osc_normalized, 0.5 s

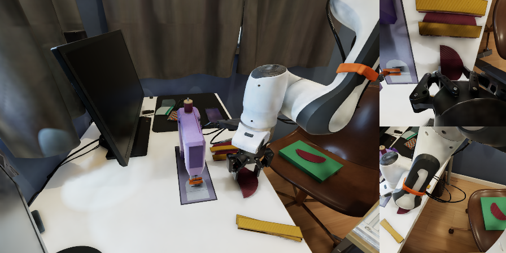R 337 357 16, -2 -1 -100, -35 -94 1, 69. Camera 98 691 460, 74 -39 -55, -48 -88 -2

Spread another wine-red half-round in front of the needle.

[0.000, -0.001, -0.006, 0.001, -0.005, 0.004, -0.32]
